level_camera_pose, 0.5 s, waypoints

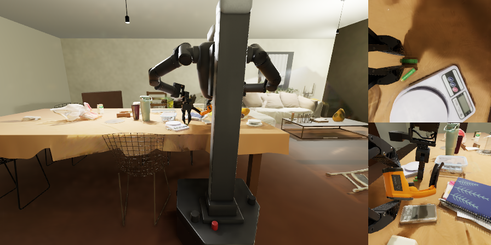R 221 210 1380, -77 63 -10, 63 77 11, 73. L 23 342 1354, 4 98 -20, -98 0 -19, 22. Camera 355, 0 24 97, 100 0 0
R555553595423563490563577511073 L506586588504598480402500481022

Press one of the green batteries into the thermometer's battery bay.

R555553595423563490563577511032 L506585588504598480402500481000
